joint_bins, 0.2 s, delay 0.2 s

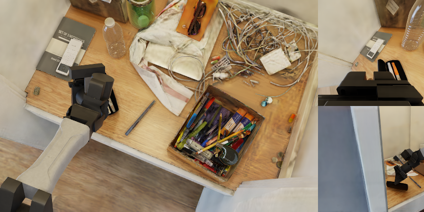R joints 6 128 96 -23 -43 -13, 489 164 83, 34 73 -60, 65 -64 -41, 0. Camera 360 -186 1007, 23 11 -97, 45 -89 0

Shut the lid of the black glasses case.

128 130 126 132 127 129 0
